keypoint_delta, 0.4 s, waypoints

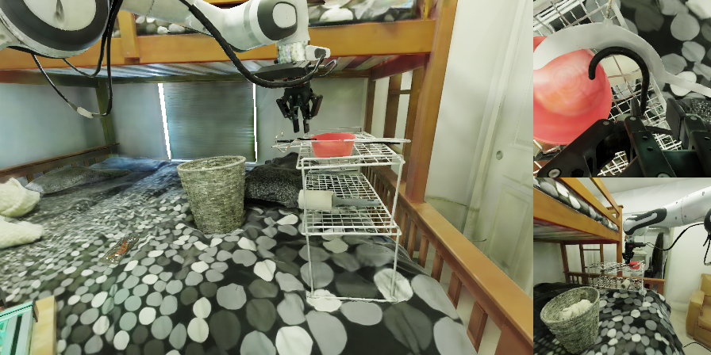R 98 88 753, 14 99 10, -79 5 61, 30. Camera 511, 0 30 95, 100 1 0

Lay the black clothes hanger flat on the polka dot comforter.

R512535514500499480494503487
